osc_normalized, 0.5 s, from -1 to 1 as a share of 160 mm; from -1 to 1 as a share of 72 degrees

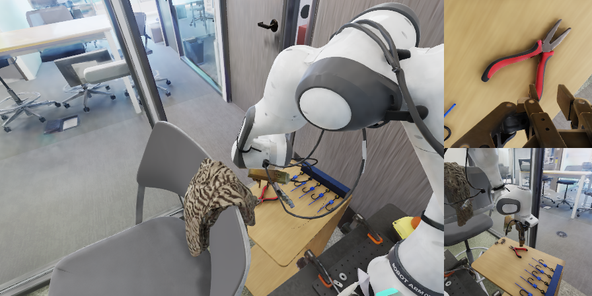R 495 27 85, 2 6 -100, 76 64 5, 28. Camera 70 435 840, 65 -35 -67, -54 -83 -9

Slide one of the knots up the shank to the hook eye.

[-0.036, -0.321, -0.027, -0.003, -0.019, 0.528, 0.37]
